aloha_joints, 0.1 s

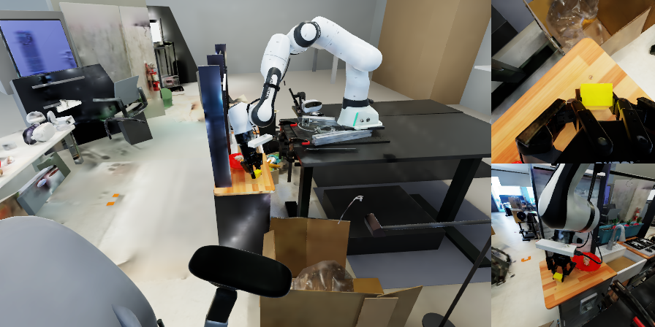R joints -1 60 21 -99 -1 145 54, 528 255 42, -26 26 -93, 66 75 3, 41. Camera 590 1349 701, -1 -88 -48, -100 3 -3
[-0.014, 1.045, 0.365, -1.726, -0.012, 2.534, 0.940, 0.46]

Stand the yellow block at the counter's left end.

[0.022, 1.117, 0.345, -1.625, -0.011, 2.488, 0.967, 0.00]
